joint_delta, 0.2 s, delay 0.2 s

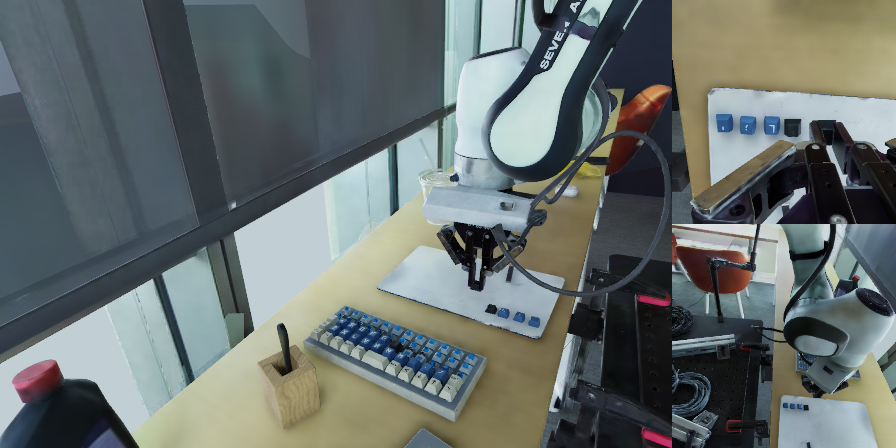R joints 6 29 -7 -132 9 161 78, 518 -24 74, 2 -1 -100, 100 6 2, 14. Camera 352 557 450, 56 -72 -41, -81 -57 -9

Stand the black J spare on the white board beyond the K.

R467555509553525493499486
